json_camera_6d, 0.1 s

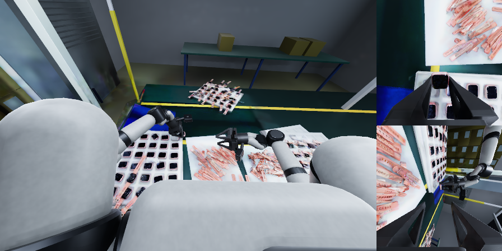R 156 75 615, -94 9 34, -31 -70 -65, 57. L -39 51 709, 44 62 65, 11 68 -72, 36. Base. Camera 641, 4 -70 -71
{"right": {"position": [0.156, 0.075, 0.615], "rotation": [-0.176, 0.712, -0.680, -0.306, -0.696, -0.650], "gripper": 0.057}, "left": {"position": [-0.039, 0.051, 0.709], "rotation": [0.889, -0.393, -0.234, 0.109, 0.680, -0.725], "gripper": 0.036}, "base": [0.000, 0.000, 0.000]}

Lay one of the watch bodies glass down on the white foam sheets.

{"right": {"position": [0.160, 0.074, 0.621], "rotation": [-0.191, 0.709, -0.679, -0.276, -0.702, -0.656], "gripper": 0.058}, "left": {"position": [-0.031, 0.050, 0.703], "rotation": [0.858, -0.426, -0.287, 0.095, 0.680, -0.727], "gripper": 0.025}, "base": [0.000, 0.000, 0.000]}
